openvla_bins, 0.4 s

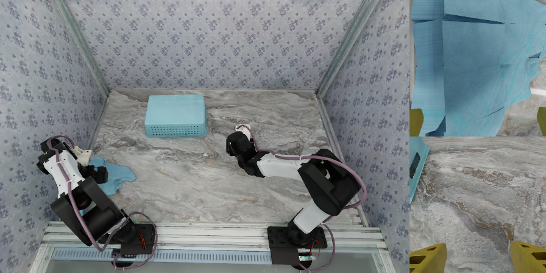R 142 20 966, -1 -36 93, 100 -2 0, 55. L -434 165 858, -7 42 90, 99 -8 11, 93. Camera 902, -1 -57 -82

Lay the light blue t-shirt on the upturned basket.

128 128 128 128 128 128 153 135 157 155 128 125 126 255
